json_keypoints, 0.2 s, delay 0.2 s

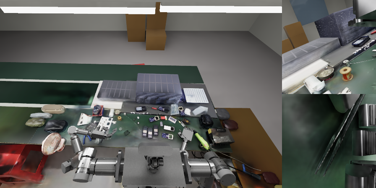R 354 -401 -25, 17 -9 -98, -53 83 -17, 5, tips -60 -80 123, -61 -96 120, -32 -98 103, -6 -90 64. L 362 426 119, 94 0 -35, 0 -100 1, 129, tips -62 47 147, -95 192 126, -74 219 119, -11 105 32. Camera -84 59 1220, 62 1 -78, 1 -100 -1
{"right": {"points": [333.6, -390.3, 93.3, 360.3, -411.4, -22.5, 347.0, -390.5, -26.6], "thumb": [-59.7, -80.4, 123.3], "index": [-60.5, -96.1, 120.5], "middle": [-32.2, -97.9, 102.6], "ring": [-5.5, -89.9, 63.9]}, "left": {"points": [249.5, 426.5, 160.8, 362.3, 351.7, 120.3, 361.9, 500.7, 118.2], "thumb": [-61.8, 47.0, 146.7], "index": [-94.7, 191.9, 126.1], "middle": [-73.6, 218.6, 119.1], "ring": [-11.0, 104.8, 32.3]}}

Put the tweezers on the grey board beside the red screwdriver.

{"right": {"points": [332.2, -391.4, 105.7, 357.6, -412.2, -10.3, 345.5, -393.1, -14.1], "thumb": [-60.1, -79.9, 124.0], "index": [-60.7, -96.5, 120.8], "middle": [-32.4, -98.7, 103.7], "ring": [-5.5, -89.8, 63.8]}, "left": {"points": [249.5, 426.4, 160.8, 362.2, 351.6, 120.3, 361.9, 500.6, 118.1], "thumb": [-61.7, 47.0, 146.6]}}
